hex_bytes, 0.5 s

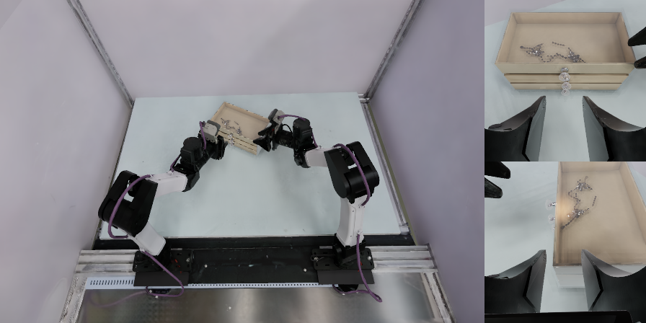R 36 850 618, -88 14 45, 46 3 89, 39. L -108 832 592, 45 21 86, 89 0 -46, 41. Camera 972, -3 86 51, 100 3 0

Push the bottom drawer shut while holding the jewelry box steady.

9048217F97DF8927828A57FE80C7EE7F97F8805892
